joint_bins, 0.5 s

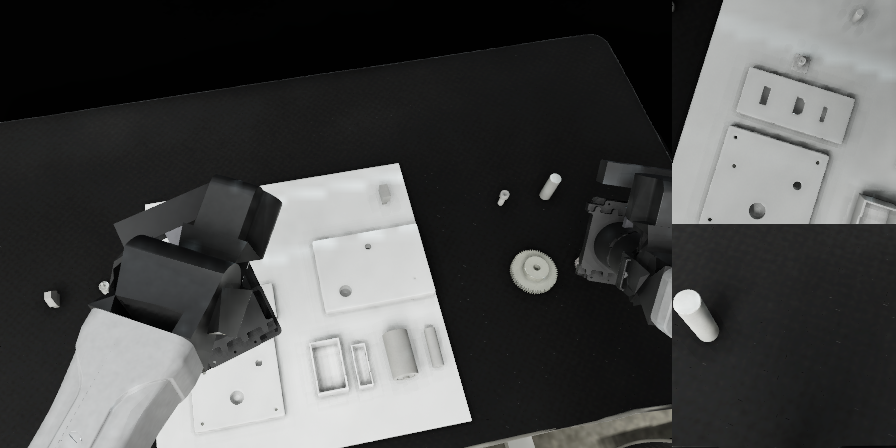R joints -22 102 57 -5 2 1, 382 -406 27, 58 -26 -77, -39 -92 1, 13. L joints -31 107 101 -70 -14 -44, 330 66 158, 33 9 -94, 26 -97 0, 43. Camera 145 -1 763, 44 -10 -89, -22 -98 0

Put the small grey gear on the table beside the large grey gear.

128 130 128 128 128 129 0 128 128 128 128 128 128 146
